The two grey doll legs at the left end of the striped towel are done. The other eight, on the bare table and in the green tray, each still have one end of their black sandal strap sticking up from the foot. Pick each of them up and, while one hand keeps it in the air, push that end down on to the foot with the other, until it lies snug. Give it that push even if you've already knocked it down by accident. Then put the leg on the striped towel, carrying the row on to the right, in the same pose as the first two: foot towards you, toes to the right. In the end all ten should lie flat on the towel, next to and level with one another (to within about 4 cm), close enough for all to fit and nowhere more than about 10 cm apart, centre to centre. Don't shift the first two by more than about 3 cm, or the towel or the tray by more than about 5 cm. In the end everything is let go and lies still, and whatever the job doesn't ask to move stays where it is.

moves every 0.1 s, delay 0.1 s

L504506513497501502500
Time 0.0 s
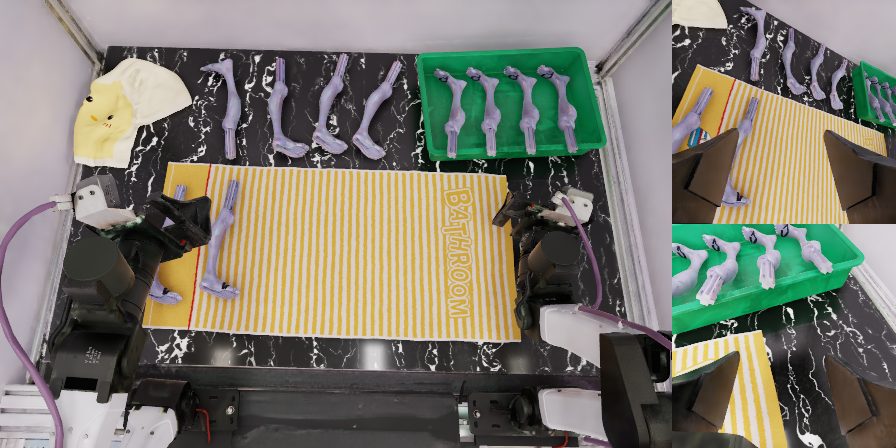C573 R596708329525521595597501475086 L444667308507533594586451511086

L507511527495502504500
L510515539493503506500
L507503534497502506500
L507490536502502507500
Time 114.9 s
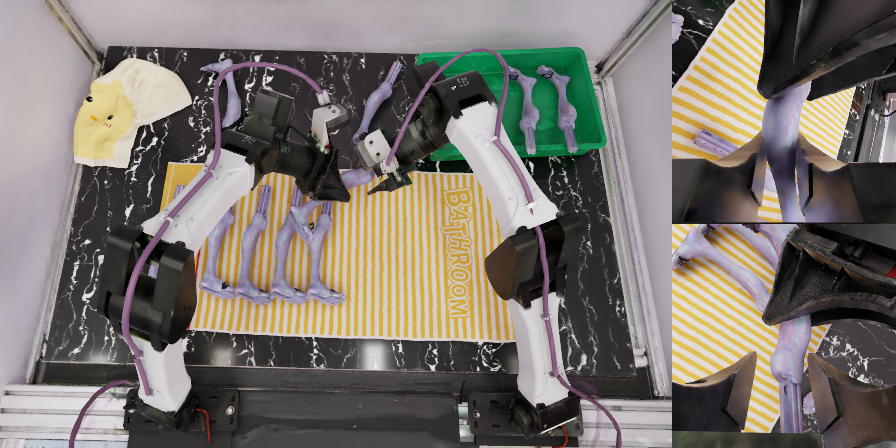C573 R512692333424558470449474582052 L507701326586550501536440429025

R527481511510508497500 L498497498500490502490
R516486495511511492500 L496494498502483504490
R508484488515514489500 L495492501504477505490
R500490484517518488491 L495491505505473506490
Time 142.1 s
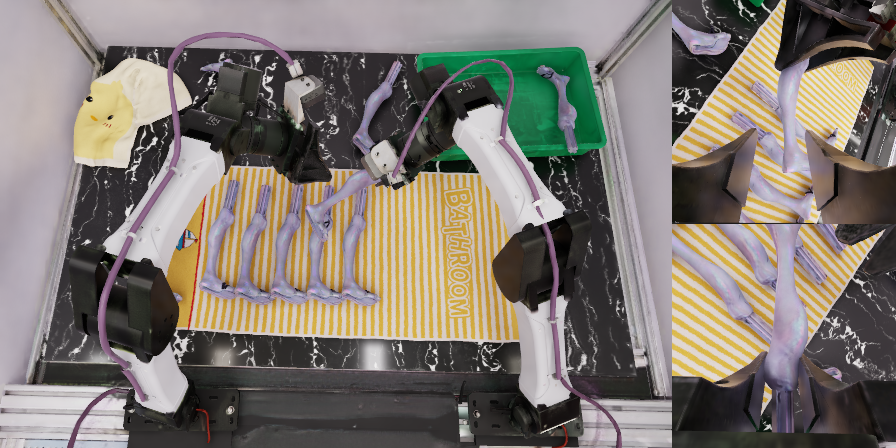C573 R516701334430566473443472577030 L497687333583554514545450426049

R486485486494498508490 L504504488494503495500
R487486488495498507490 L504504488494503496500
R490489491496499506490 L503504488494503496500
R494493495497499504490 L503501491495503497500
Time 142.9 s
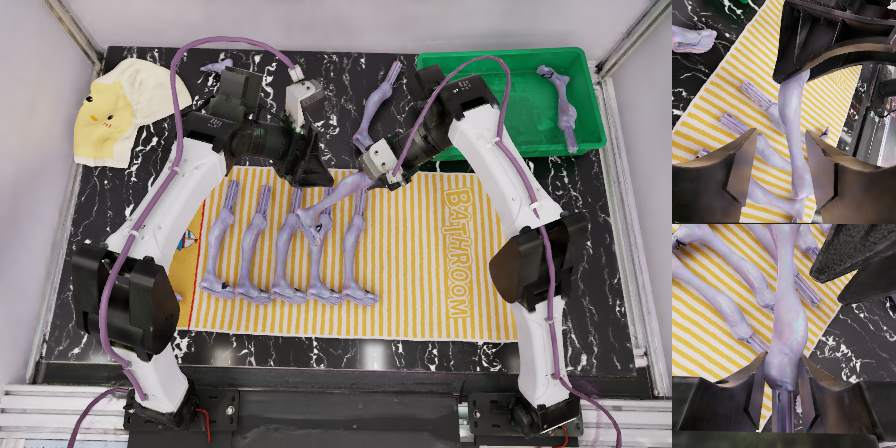C573 R511697330426559468443471577030 L499688330586551509541445428049

R502502501 L499501499
R502502501
R501502500
R501502500
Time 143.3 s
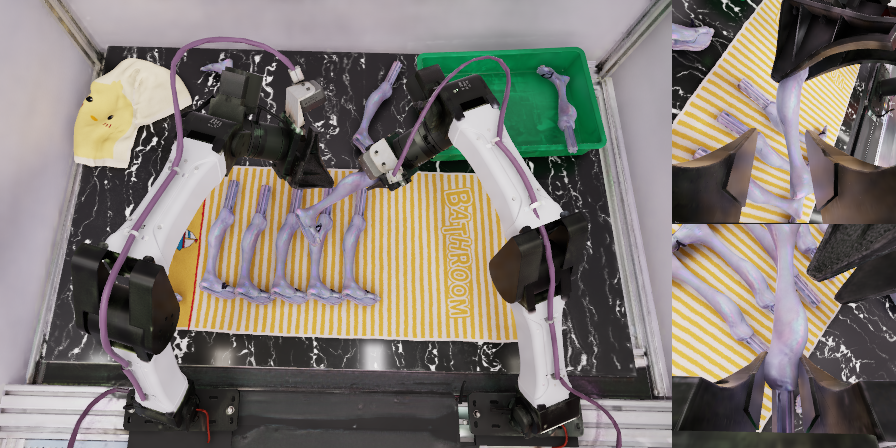C573 R511697330426559468443471577030 L498688330585551508541444428049

R501502500
hold
hold
hold
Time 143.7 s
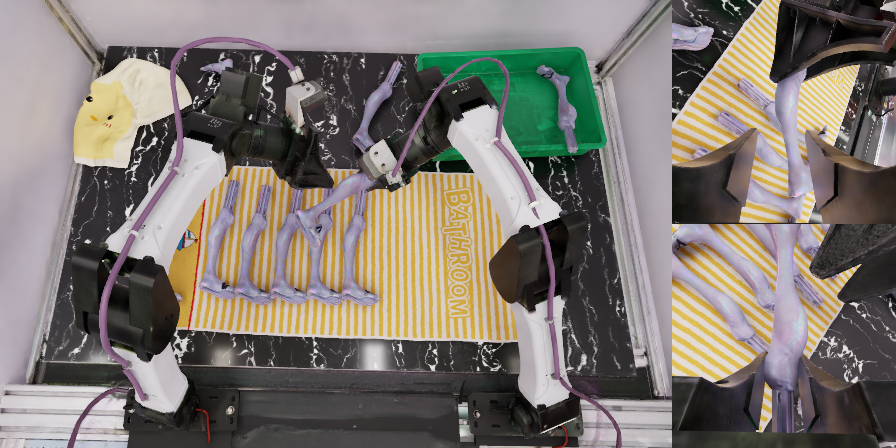C573 R511698330426559467443472577030 L498688330585551508541444428049

hold
R501498500
R501498500
R501498500
R500498500
L510510499501501500500
R501498500 L521518497
R501498500 L528525495
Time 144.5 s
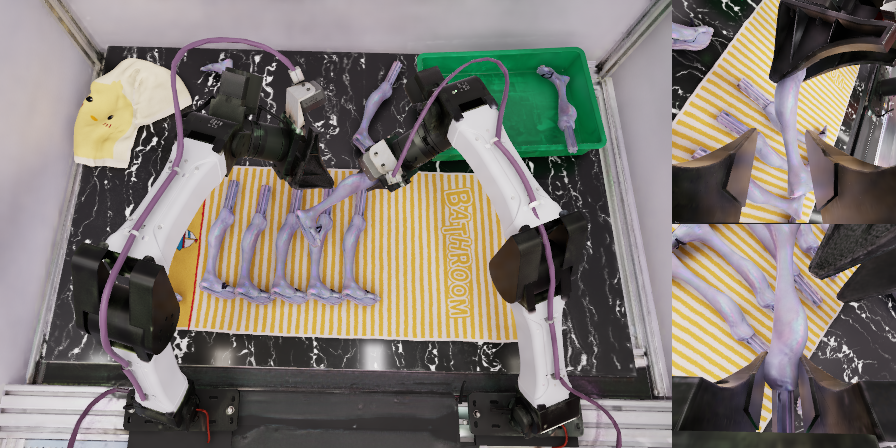C573 R511698330426559467443471577030 L500690329586551508540443428049

R501498500 L531525497502501501500
L526519502504500500500
L520515506505499500500
L512508508505498500500
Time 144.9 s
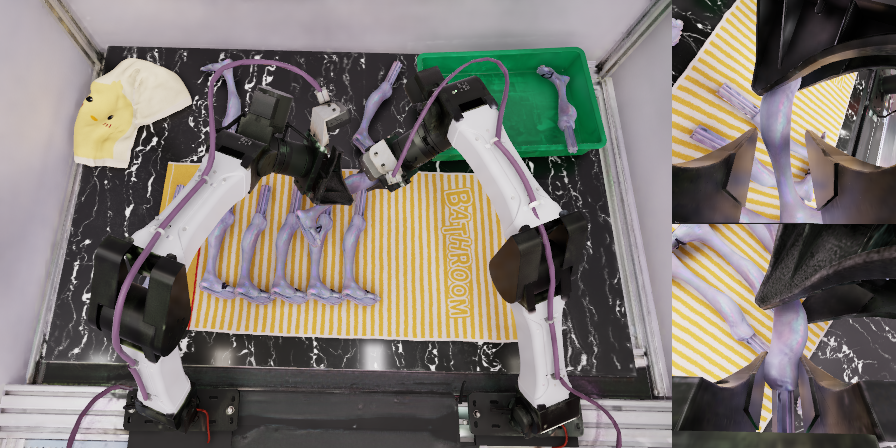C573 R511698330426559467443471577030 L508697325586552504538442428049

L507504508504498500500
L503501508504498500500
L501501507503498500500
L501501506503498501500
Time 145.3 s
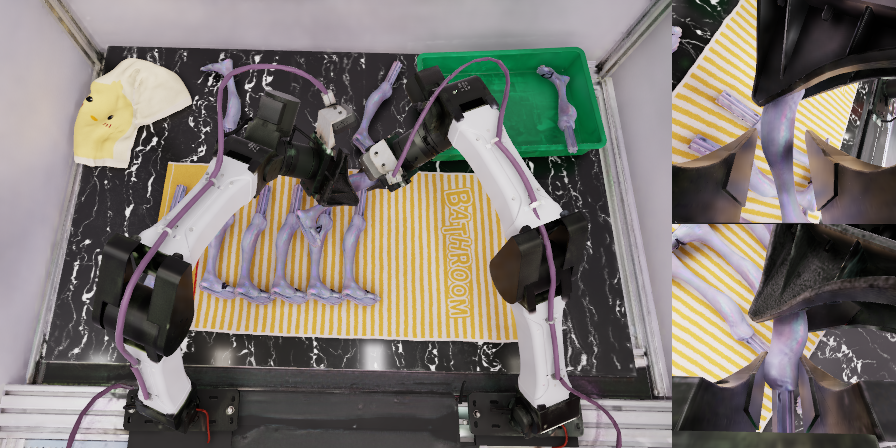C573 R511697330426559468443471577030 L510698325586551505538443427049

L501501505503499501500
L501501504
L501501502
L501500501501500500460
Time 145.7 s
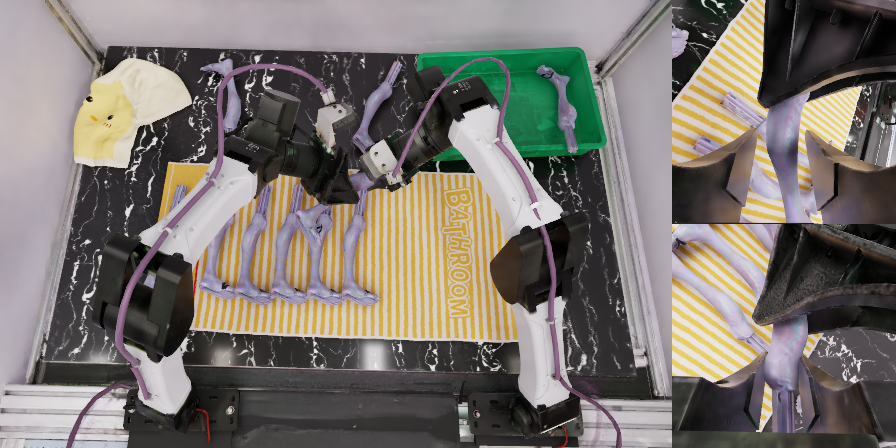C573 R512697330426559468443471577030 L510698327585551507540444427049

L501501500500500500460
L500500500500500500461
L499501500500500501474
L499501500500500500474
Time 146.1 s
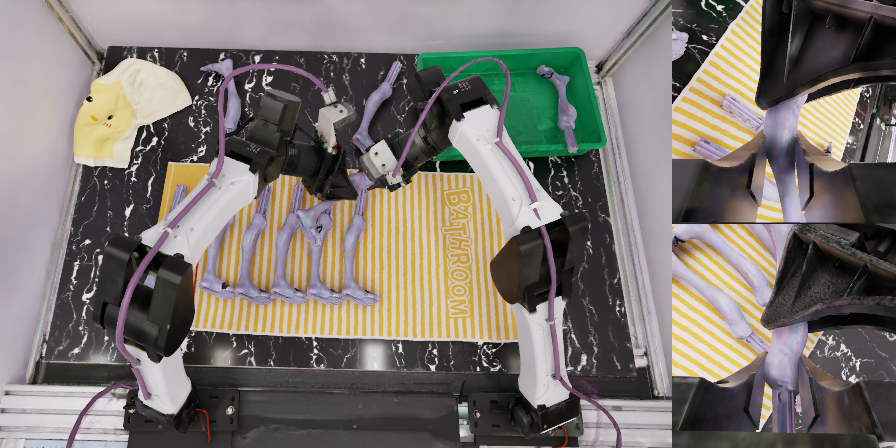C573 R512697331426559468443470577030 L510698327586551507539444427026

L499501500500500500474
R500500499499500500523
R500500499499500500523
R500500499499500500522
hold
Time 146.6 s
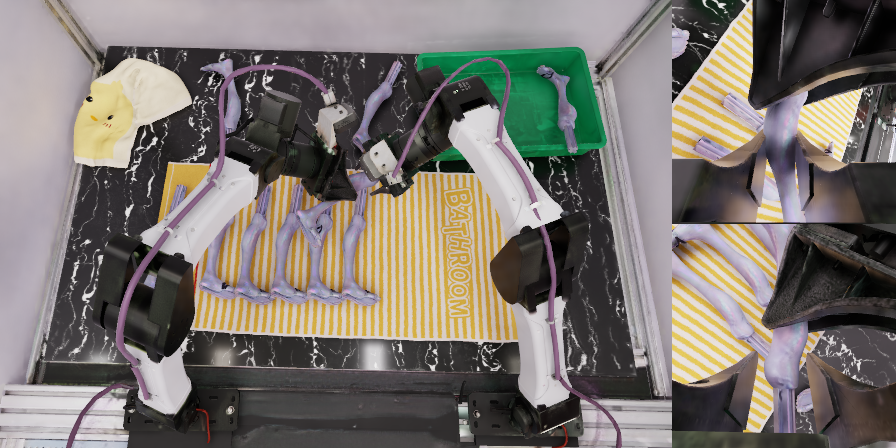C573 R512697330426559468443471577052 L510699327585552507540444428026

L500496500
L500496500
L501496500
R508491510503501501500 L499496500501500499490
R517482518506502502500 L498496500
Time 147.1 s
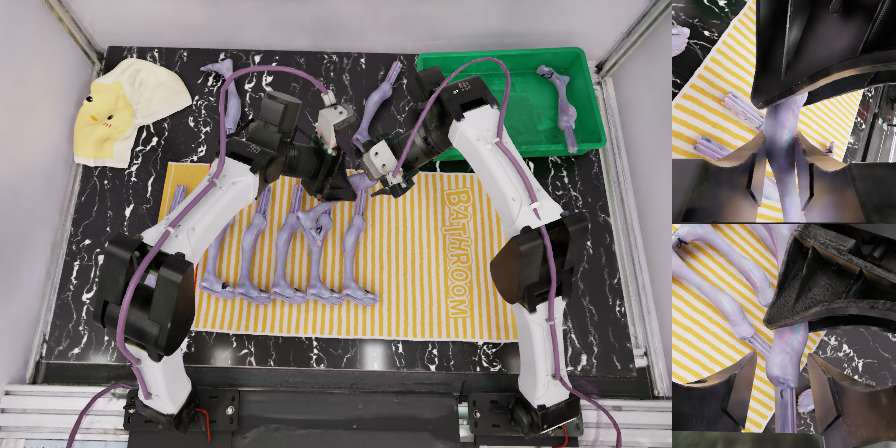C573 R512697330426559468443472577052 L510699327585552507541444428026

R522477523508502503500 L496496500501499500490
R524478520509505500500 L489495499502494501490
R521483512508507497500 L482495498502489503490
R510490494507512492500 L481493499503482505490
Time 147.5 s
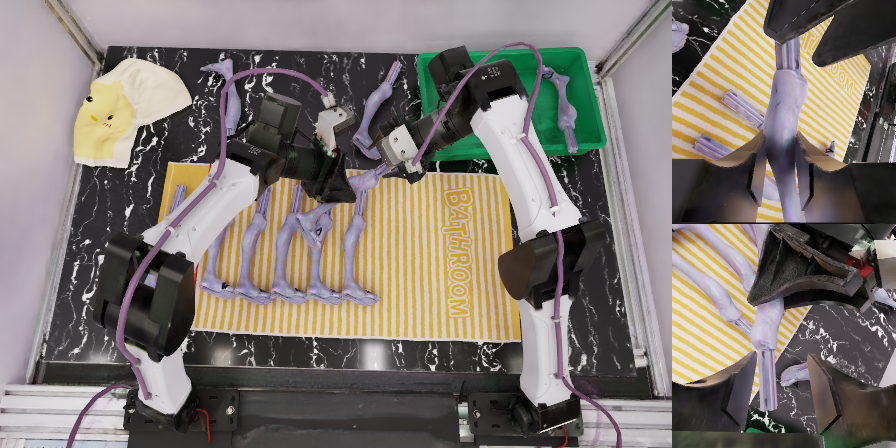C573 R519688336423560476448463577052 L509703324584554507543444429026

R503486483509516489500 L484484505506476506490
R496487477512522489491 L497478511509474505490
R489490481515525492491 L508478513509475504490
R488503489514530496485 L514481513507480502490
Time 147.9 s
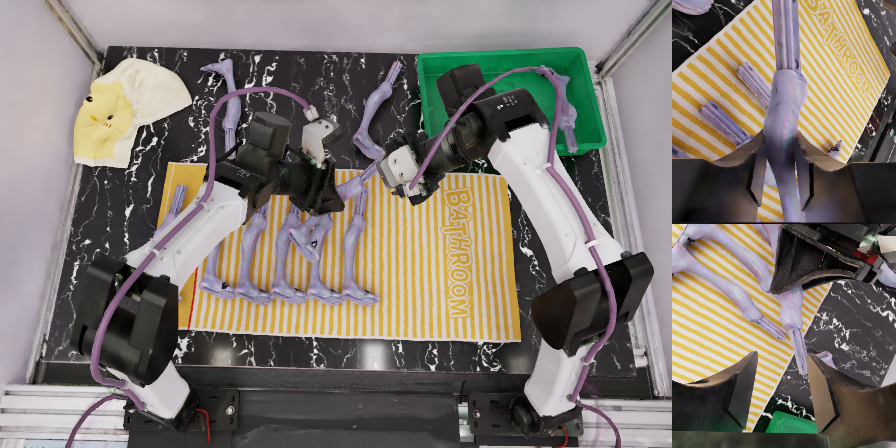C573 R519683322428568489454464581044 L505703324576560525560450438026

R489512498512533500491 L513483511505485500490
R489514505511535505485 L505484511504489499490
R487511506511535510491 L500484510504491498490
R486505507510534515485 L499483509504494498490
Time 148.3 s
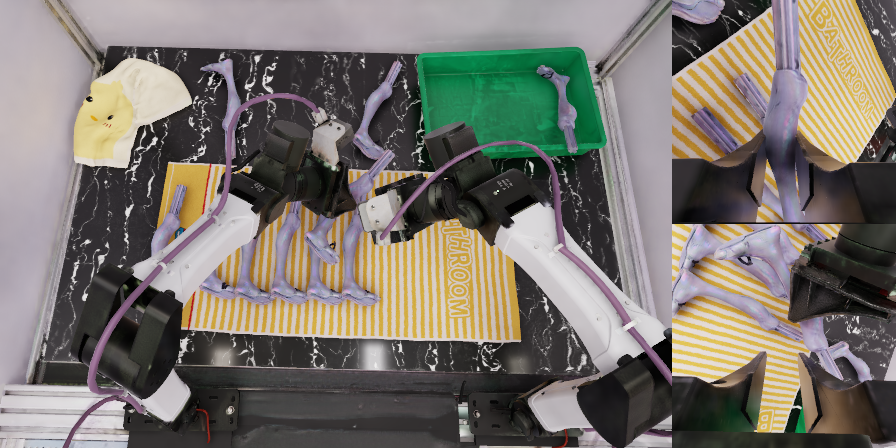C573 R518689312429570510474461588027 L509703324572562531566452442026

R485499507510532519491 L499483507504495497490
R485495508509531523485 L500482507505496497490
R485493507508529525491 L501483506505497498490
R486490505506528527485 L501487504504498498490
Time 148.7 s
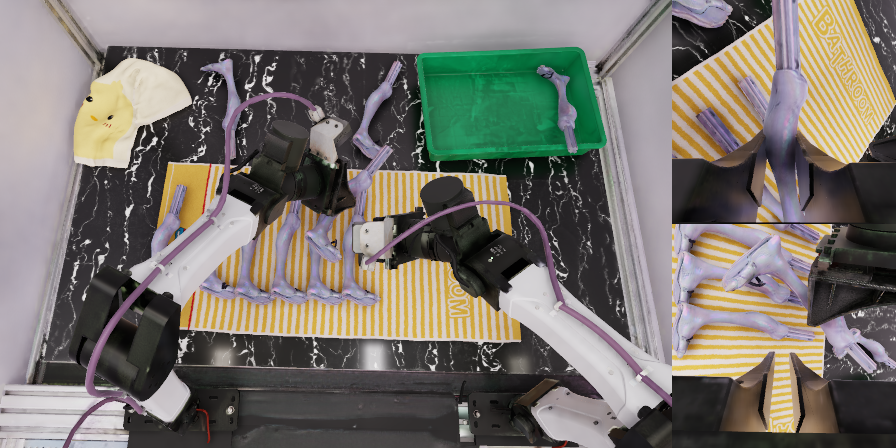C573 R515694306425559530501456590009 L509700325572560535567452443026

R486486504506526529491 L500494502
R486482504505524530500
R487480504504522531500 L500503500
R489479509504518525500 L500504499
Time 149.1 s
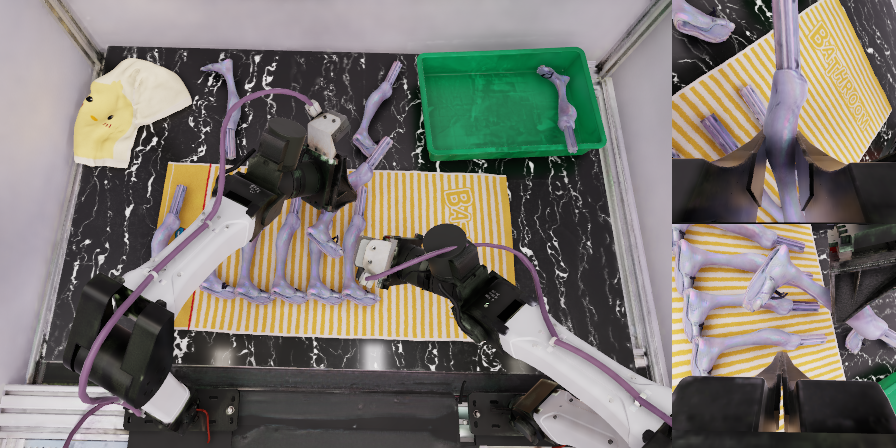C573 R512695301421544543525459588000 L509698326572558538567453443026

R488479515505514520500 L500503499
R488480519505511516500 L500503499
R488485518505509513500 L500503499
R488494516503508510500 L500503499
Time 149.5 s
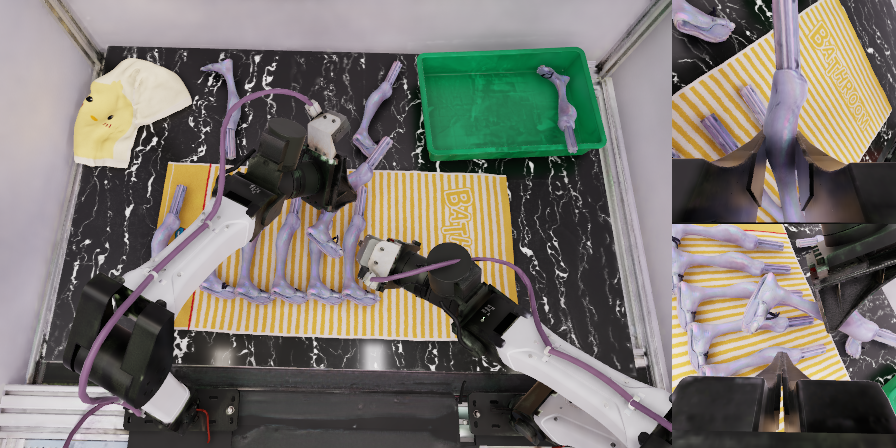C573 R509691303419532550537462585000 L509698326572558538567453443026

R488498514502508508500 L500503499
R489499514502507507500 L500503499
R490497514502507507500 L500503499
R492495514503507507500 L500503499
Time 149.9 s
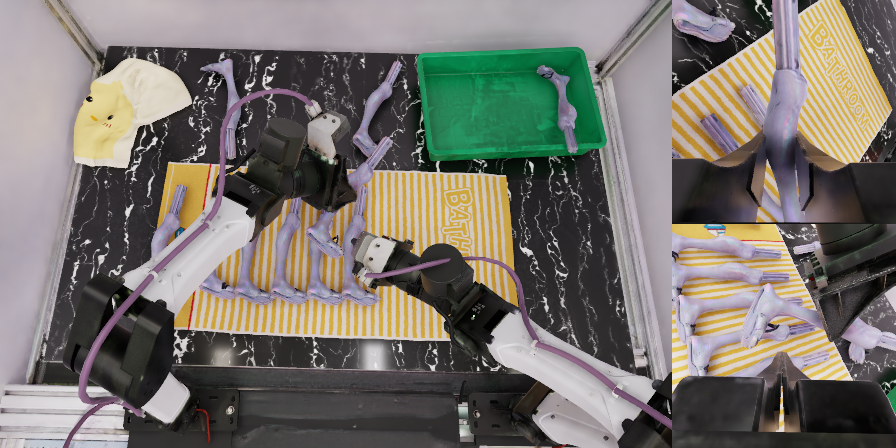C573 R507693303419531550540465585000 L509698326572558538567453443026

R494493513504506506500 L500503500
R495491512504506506500 L500502500
R497492512504506505500 L500502500
R497493511504506505500
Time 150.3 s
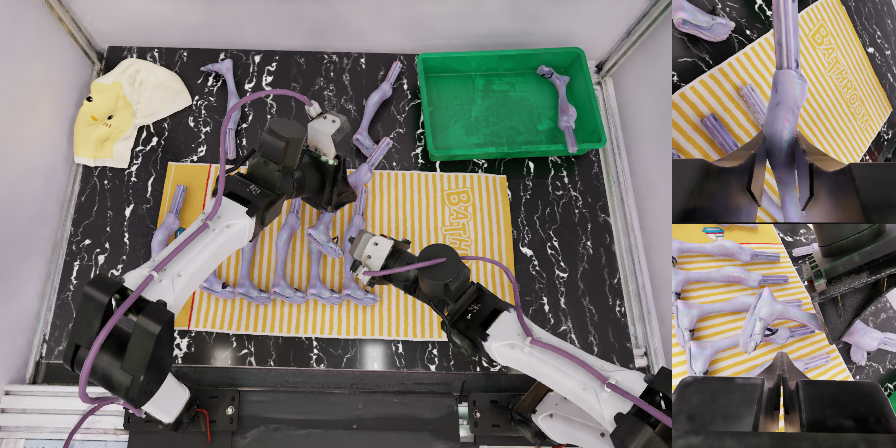C573 R506692304419529551541465584000 L509698326572558538567453443026

R497494511503506504500
R497494510503505504500
R498494508503503503500
R498492505503502503500
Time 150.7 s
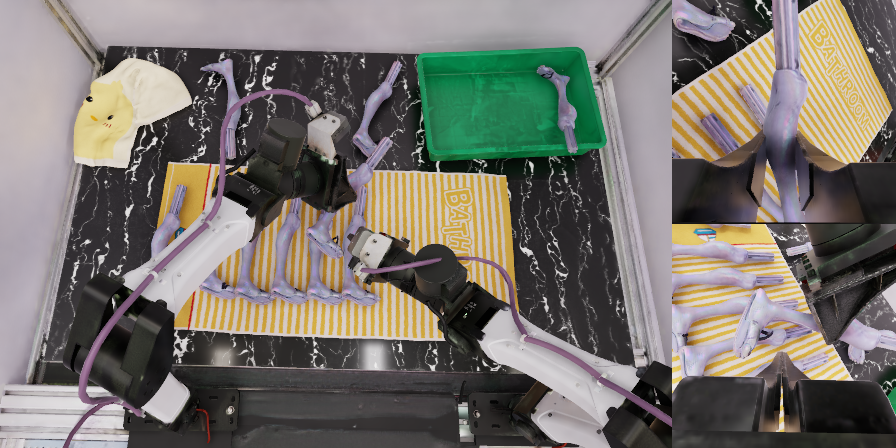C573 R506693306421527555545465582000 L509698326572558538567453443026

R499492503502501503500
R499495501
R499498500
hold
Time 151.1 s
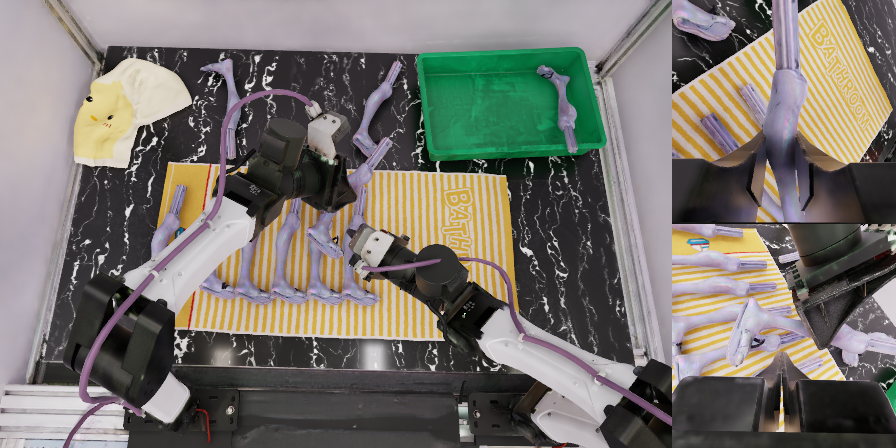C573 R505691307421524557547465581000 L509698326572558537567453443026

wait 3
R492502502
R486502505
R485502506
R487498504
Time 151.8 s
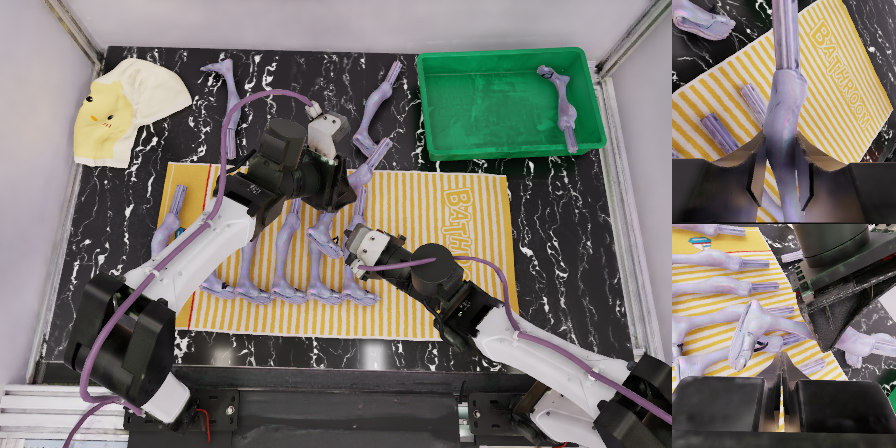C573 R503693307421526555546465582000 L509699326572558537567453443026

R492495501
R491494497
R491495496
R492495498
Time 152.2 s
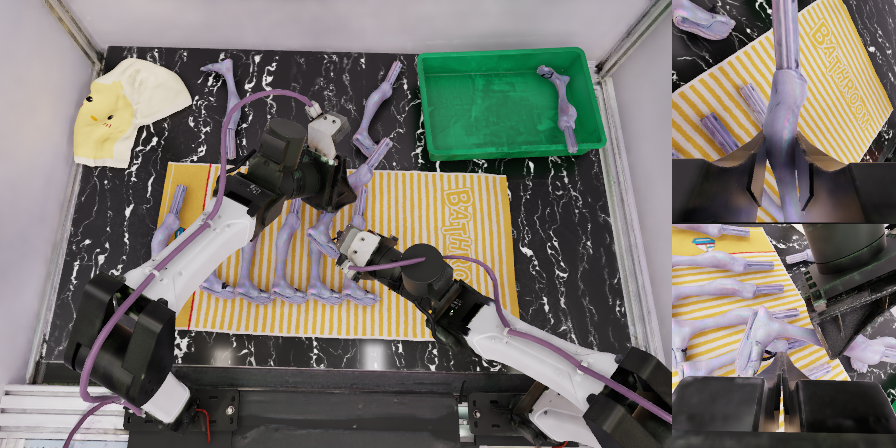C573 R501693306421526556546465582000 L509699326572559537568453444026

R492497497
R492498497 L500498501
R492498496 L501498501
R491499496 L501498501
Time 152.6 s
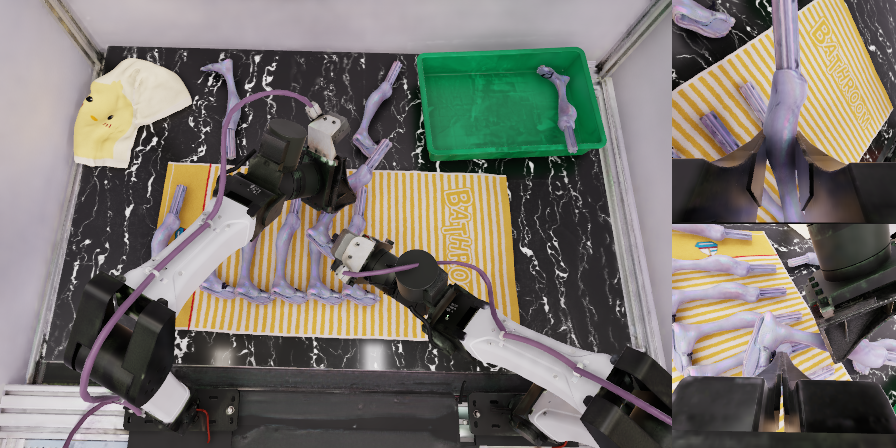C573 R499693305421525556546464581000 L509699326572559537568452444026

R492499497 L501498501
R493498498 L500498501
R494498497 L500498501
R494498497 L501498501
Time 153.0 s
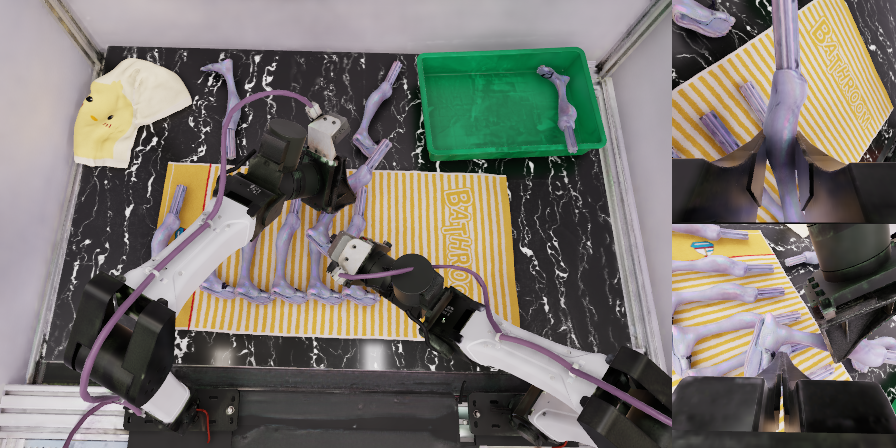C573 R499693305423525558548464580000 L509699326572559537568453444026

R494498497 L501498501
R494498497 L501498501
R494498497 L501498501
R495498497 L501498501
R496499496 L501498501
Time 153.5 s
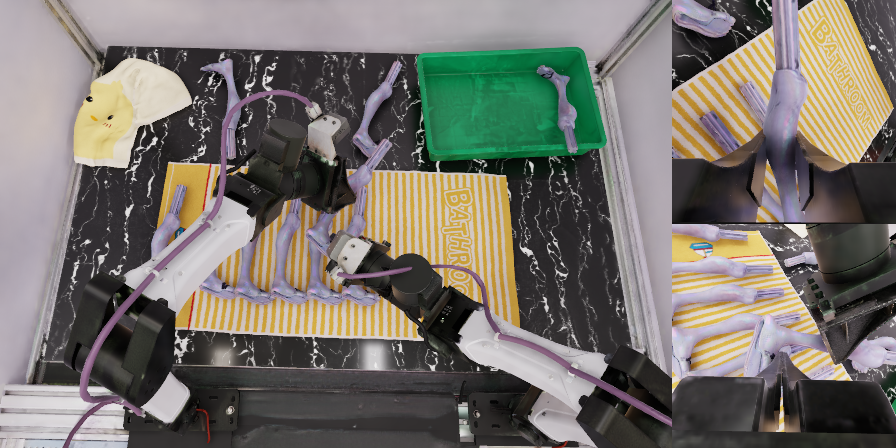C573 R498693305423525558549464580000 L509699326572559537568453444026

R496499496 L500498501
R497500496 L500498501
R497500496 L500498501
R497500497
R497500497
R497500497 L500499501
R497500497 L500499501
R497500497 L500499501
R498500497
R498500497
R498500497
R498500497
R498500497
R498500497
R504498502
R509497506
R513496509500498500500 L500499502
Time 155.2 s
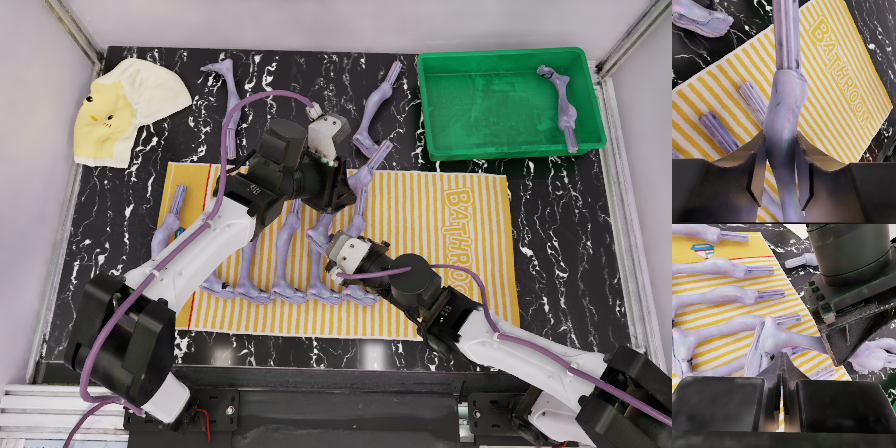C573 R498693305422525557548464580000 L509699325572559536567452443026

R514496510 L500499502
R518496510 L500499502
R520496510502503499500
R523496509502504498500
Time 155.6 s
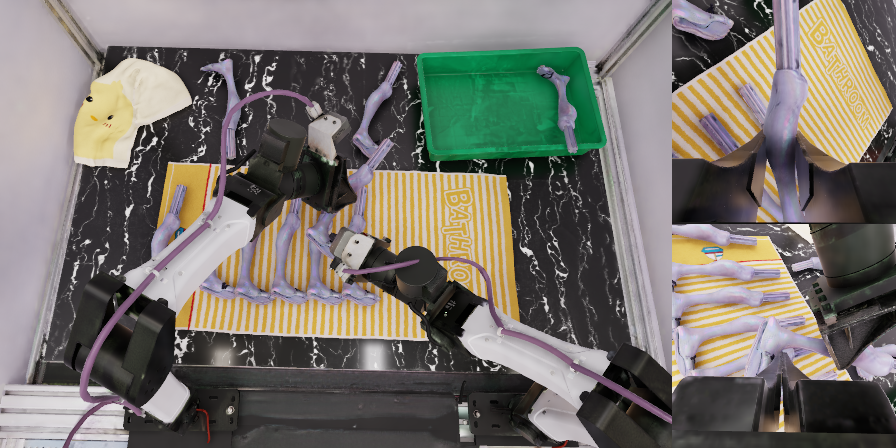C573 R498692305418524552544466583000 L509698326573558537567453443026

R525498509502505498500
R528501510502506497500 L499502499
R530506511501508496500 L499502498
R529510511500508495500 L499502498
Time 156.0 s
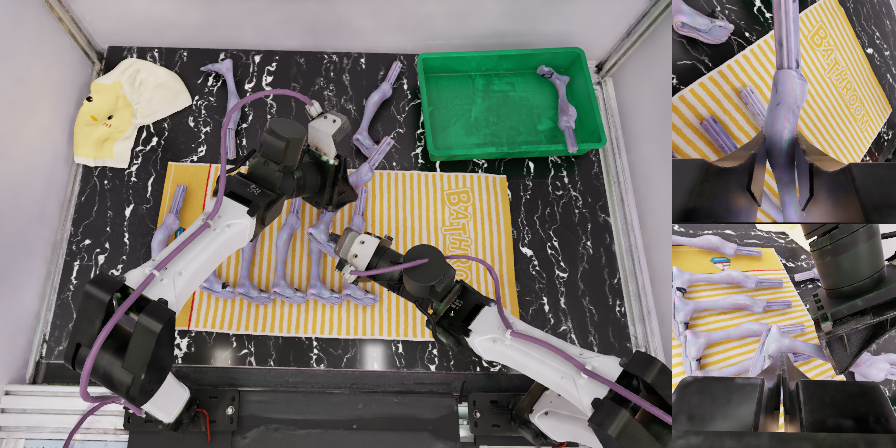C573 R498688304415521549541466585000 L509698326573557538567453442026

R528512513500509495500 L498502498
R527513514500510494500 L498502498
R526514514500511494500 L499502498
R526514514500511494500 L499502497
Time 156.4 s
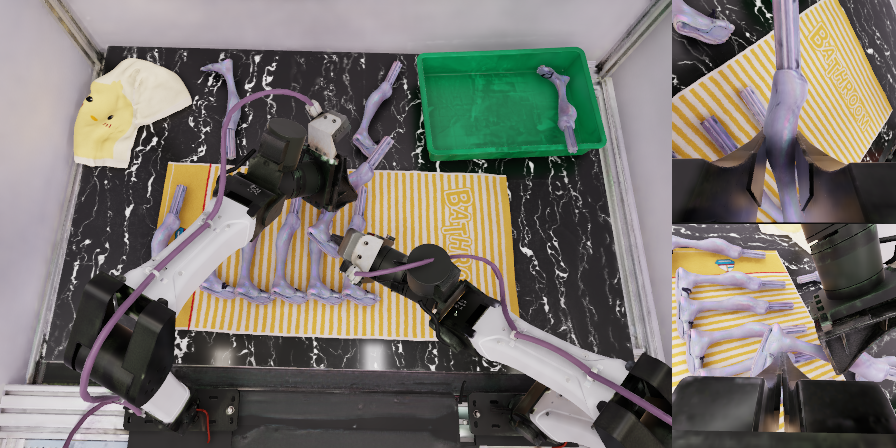C573 R498688303415521548540467586000 L509698326573557538567453443026

R527514514501511494500 L499502498
R525512514501511495500 L499501498
R519506514502509496500 L499501498
R510500511502507498500 L500501498
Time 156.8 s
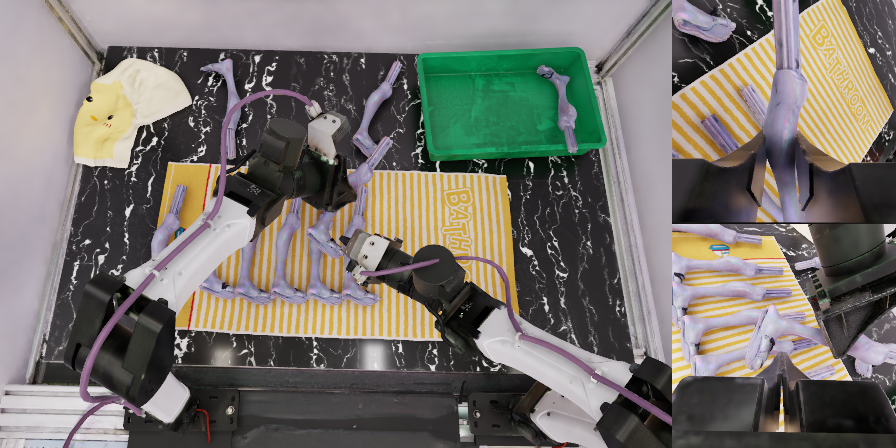C573 R503692305418525551542466584000 L509698326572558538567453443026

R505498508502505499500
R502497505502503500500
R501497503
R499497501
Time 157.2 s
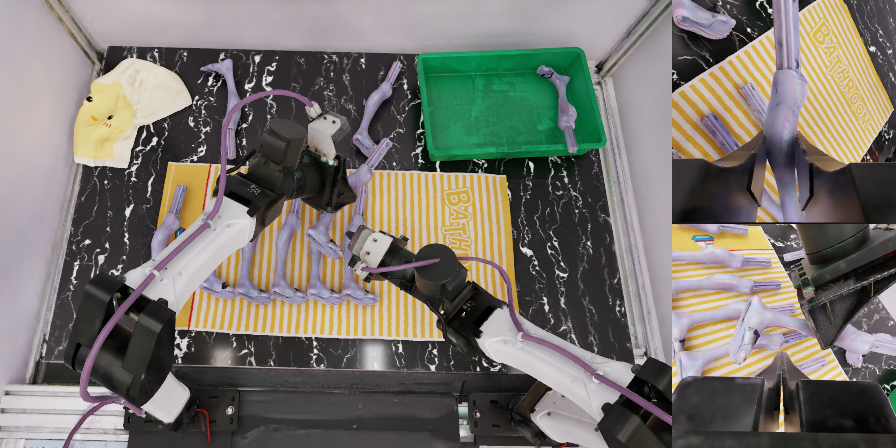C573 R505692307421526555545464582000 L509699326572559537568453444026

R498497500
R498497500
R498497500
R498497500
R498497500
R498497500
R498498500
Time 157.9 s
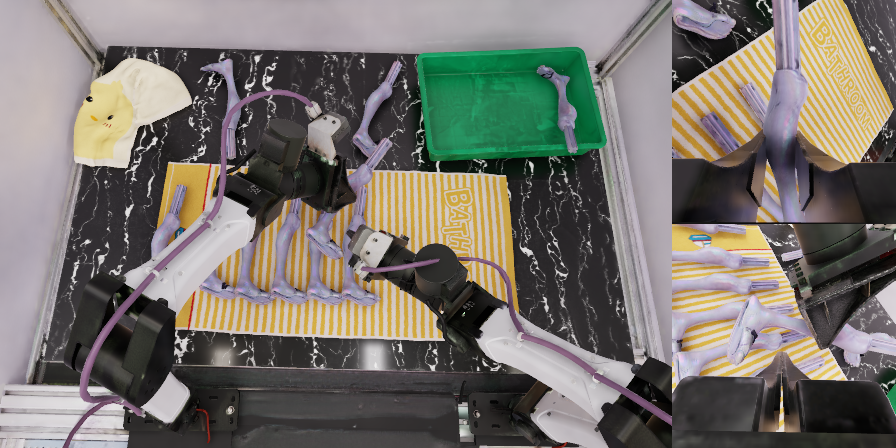C573 R505692307421525555546464581000 L509699326572559537568453444026

R499499499
hold
hold
hold
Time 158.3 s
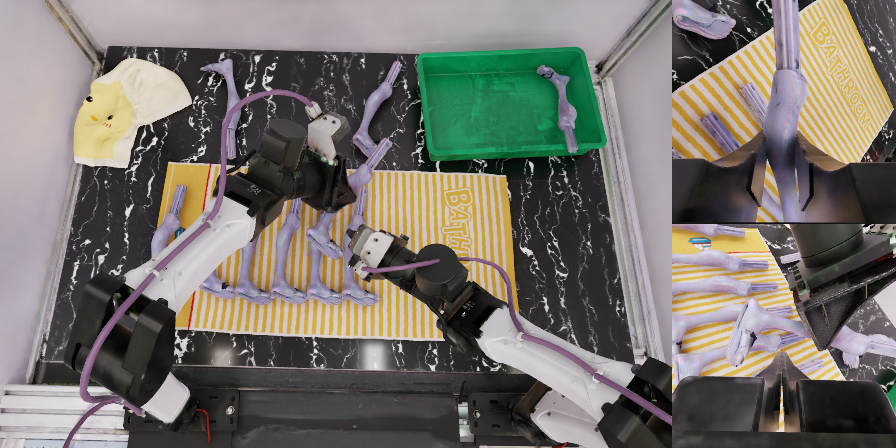C573 R505691307420524556546464581000 L509699326572559537568453444026

hold
R515499498498502499500 L504503495498496504490
R530498497498504498500 L507507490497492508490
R537498496497505498500 L506509489496489510490
R541505502494507496514 L508510487497487511490
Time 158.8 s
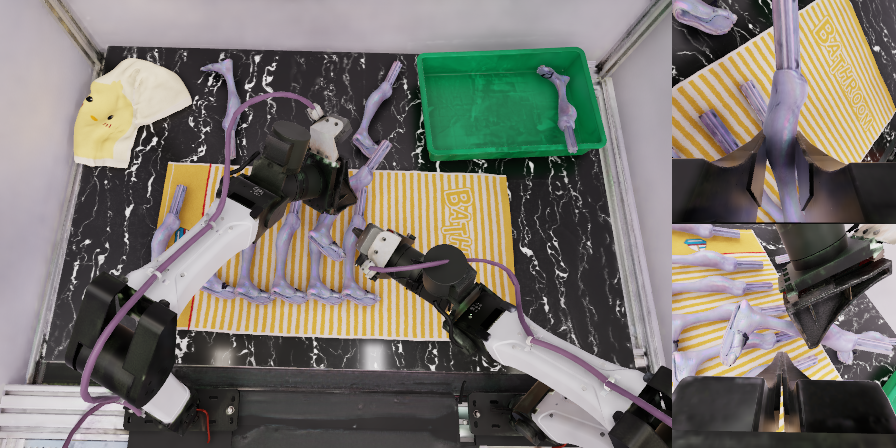C573 R511687307422522559550463579000 L511701324568563538571455446026

R540515509491508494506 L505510490498484512490
R541524514489510492506 L503509492499482513490
R542526517487511492504 L503509492500481514490
R540522517487511492509 L504509492502481514490
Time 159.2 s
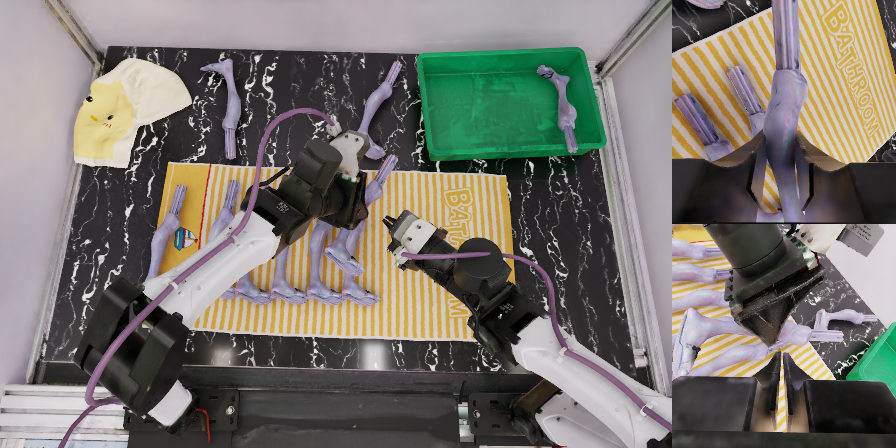C573 R524688313430526567558465574006 L515705318557571542581462455026

R540517519487511493507 L505508494503481514490
R528510514490508495500 L502505500504484511490
R527502516491509497510 L504506501505483510490
R528501518491509498510 L505511501506482511490
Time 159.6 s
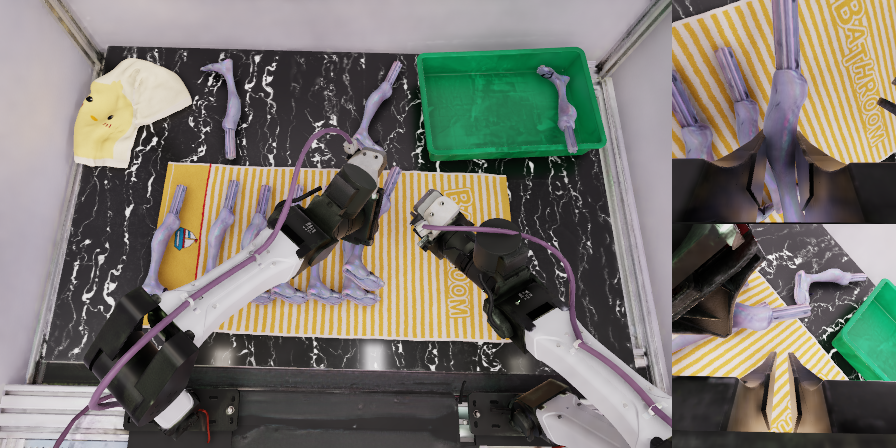C573 R536692318440536572564468569015 L519706314546574549588470463026

R535501523489512498507 L509516498507481513490
R528502518490510498500 L507515498506485511490
R526505517488509498510 L506515499507485510490
R527507516487510499510 L503516502508485509490
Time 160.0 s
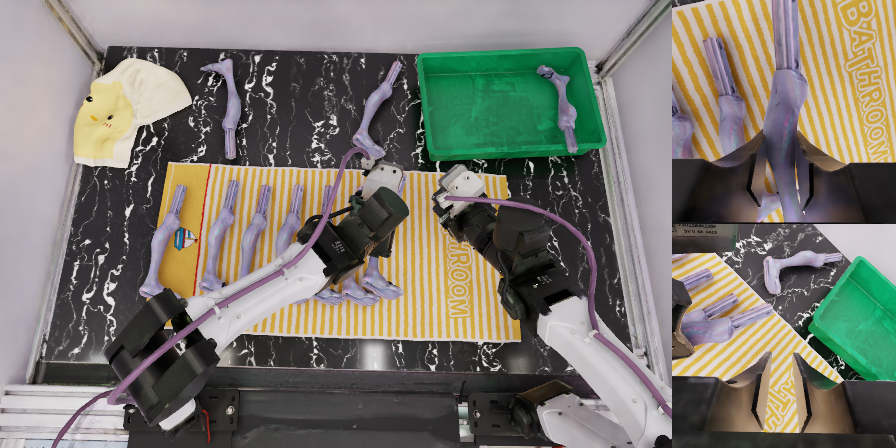C573 R546689325450540577572470563025 L525710310535575556593479470026

R534506521486513499508 L505517503510484509490
R528505516488511499500 L503515503508487508490
R527504515488510500510 L502516503508490506490
R529504516487511500510 L499516507507491504490
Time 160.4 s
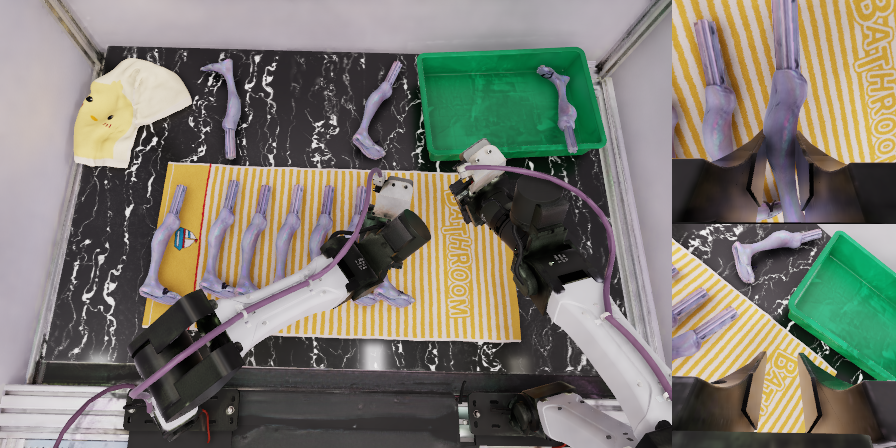C573 R555689331459546579578474556035 L528715307526575561596486476026

R537502522486514500507 L499520509508491503490
R529503517488512500500 L497519509506492503490
R528504515488511500511 L494521508505493504490
R529505514487512500511 L492520504504494504490
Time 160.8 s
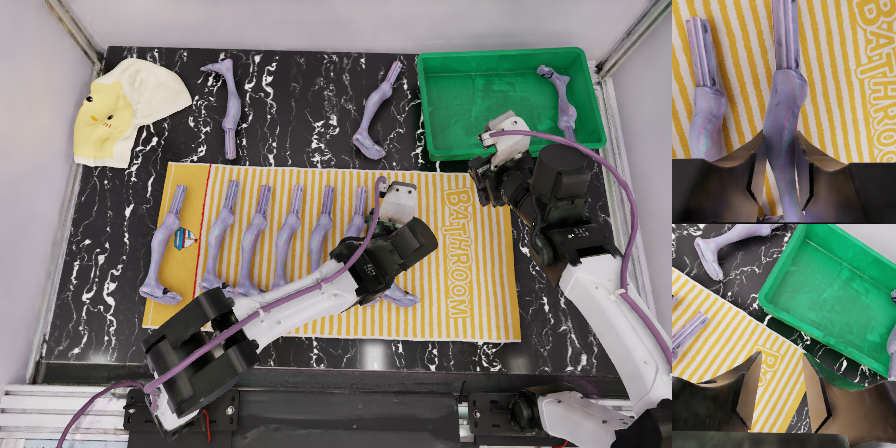C573 R565687338467551579585478549045 L529718309524573565597487480026

R537503520486515500508 L491522504504495504490
R532502516488513500500 L490521502503495504490
R531504515488513501508 L489520502503496505490
R532506514487513501508 L490517502503496505490
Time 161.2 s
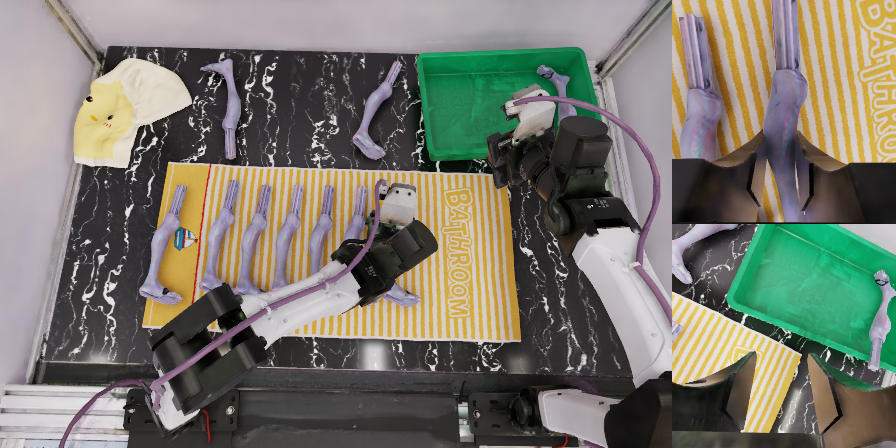C573 R575685344477557579590482540055 L529721309524572565597486480026

R538504520486515501506 L490515502503496505490
R532505515488513501500 L489515502503496505490
R532507513488513501500 L488515501502496505490
R532509512487514501500 L488515501502496506490
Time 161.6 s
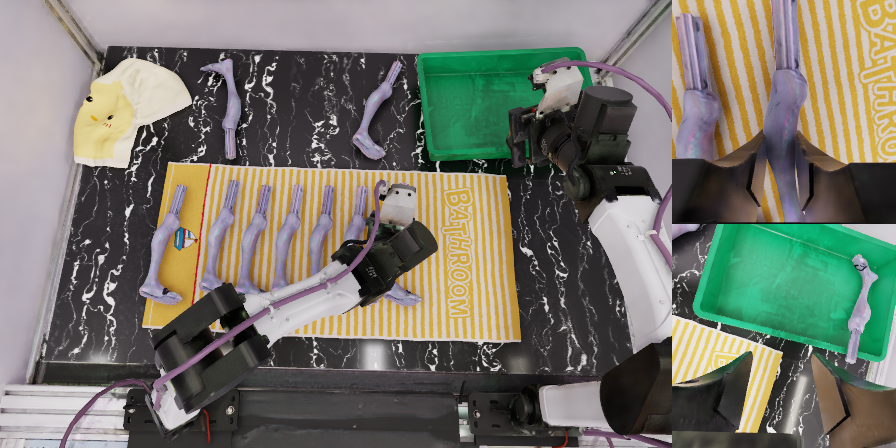C573 R585683351486562577594485530061 L530721310524571566597486480026

R537507518486515501500 L488514500502496506490
R533508514488514501500 L488514501502496506490
R533512512488514501500 L489512500502496505490
R533514510487514502500 L492508501501497503490
